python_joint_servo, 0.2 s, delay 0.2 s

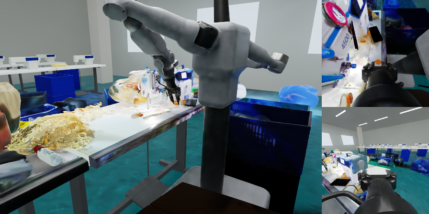R joints -117 45 98 86 52 -6 -75, 302 -561 204, 83 49 -27, 50 -87 -2, 88. L joints 123 45 -71 -140 -82 28 -2, 232 15 59, 2 -47 -88, -100 -5 0, 30. Camera -383 1030 362, 56 -78 -27, -81 -58 0
right.servo_j([-2.037, 0.784, 1.705, 1.508, 0.906, -0.106, -1.306])
right.gripper.move(0.088)
left.servo_j([2.149, 0.783, -1.240, -2.439, -1.431, 0.488, -0.033])
left.gripper.move(0.030)

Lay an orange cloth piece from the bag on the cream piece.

left.servo_j([1.983, 0.648, -1.008, -2.417, -1.195, 0.412, 0.186])
left.gripper.move(0.000)
